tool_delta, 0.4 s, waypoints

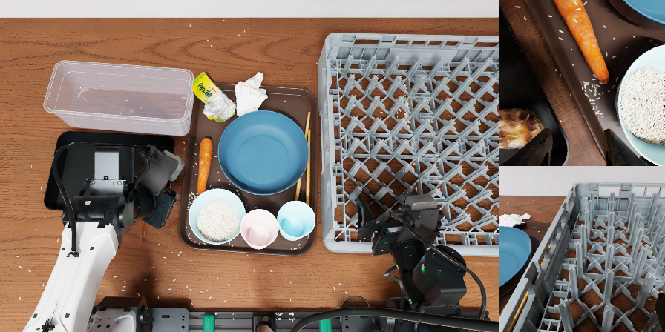R 252 744 205, -14 30 95, 99 4 13, 98. L -164 808 233, 31 87 38, 85 -8 -52, 32. Camera 913, 0 94 34, 100 0 0

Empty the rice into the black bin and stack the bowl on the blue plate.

L503547501496525477501
